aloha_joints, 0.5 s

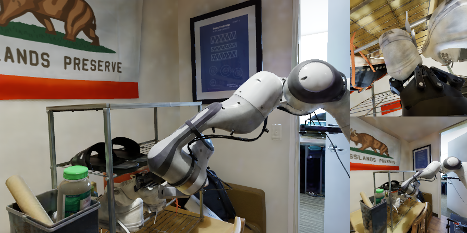R joints -12 29 35 -115 50 207 -33, 747 112 311, 82 6 -57, 13 95 29, 8. Camera 130 694 621, 60 -80 -6, -80 -60 -2
[-0.217, 0.503, 0.605, -2.013, 0.871, 3.621, -0.573, 0.09]

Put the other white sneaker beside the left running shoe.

[-0.197, 0.502, 0.574, -1.991, 0.932, 3.553, -0.599, 0.00]
